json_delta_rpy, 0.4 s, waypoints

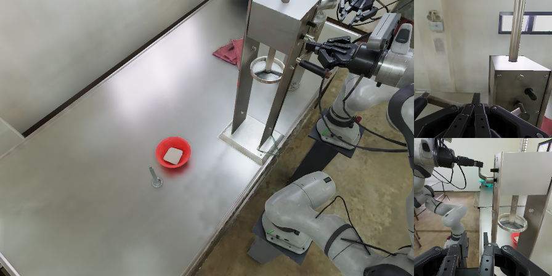R 168 -254 624, 7 96 -28, 100 -7 0, 30. L 194 77 728, 98 -4 -17, -4 -100 0, 0. Camera 86 706 1198, 31 -42 -85, -81 -58 -1

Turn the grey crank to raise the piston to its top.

{"right": {"position": {"x": 0.0, "y": 0.0, "z": 0.1}, "rotation": {"roll": 0.0, "pitch": -0.1, "yaw": 0.1}}, "left": {"position": {"x": -0.1, "y": 12.9, "z": -56.6}, "rotation": {"roll": 0.0, "pitch": 0.0, "yaw": 0.1}}}
